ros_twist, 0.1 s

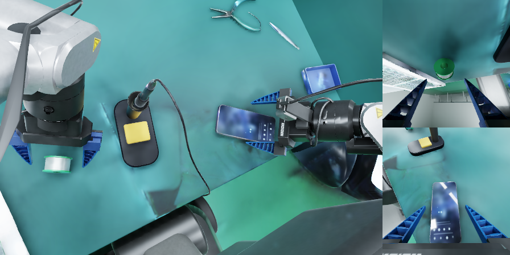R 199 -304 36, 35 50 -79, 82 -58 0, 101. L 290 146 71, -44 24 -87, -46 -89 -1, 91. Camera 208 110 726, 6 -35 -94, -41 -86 29

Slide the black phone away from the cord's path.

right_twist: {linear: {x: 0.000, y: 0.005, z: -0.021}, angular: {x: 0.00, y: 0.00, z: 0.00}}
right_gripper: {position: 0.101}
left_twist: {linear: {x: 0.000, y: 0.000, z: 0.000}, angular: {x: 0.00, y: 0.00, z: 0.00}}
left_gripper: {position: 0.090}
